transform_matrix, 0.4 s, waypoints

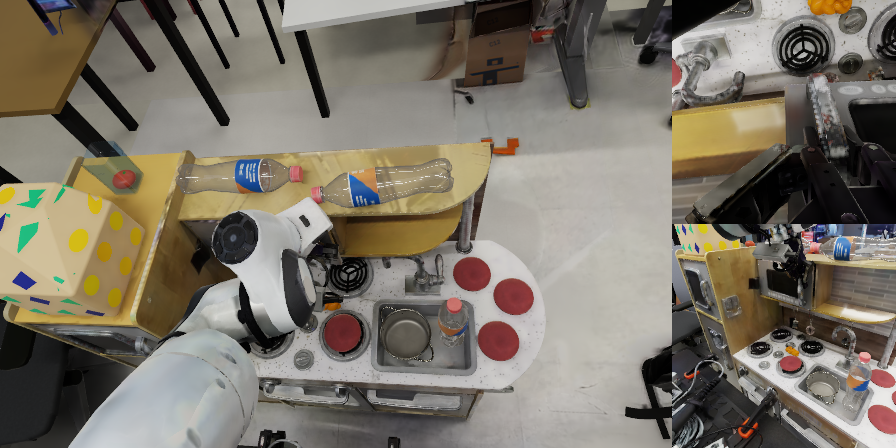R 688 39 348, 39 -5 -92, 11 99 -1, 19. Camera 308 -202 1141, 47 22 -85, 11 -97 -19
matrix: -0.916 0.107 0.386 0.688 0.094 0.994 -0.051 0.039 -0.390 -0.011 -0.921 0.348; gripper: 0.019

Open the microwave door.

matrix: -0.835 0.444 0.325 0.583 0.414 0.896 -0.159 0.082 -0.362 0.002 -0.932 0.348; gripper: 0.001
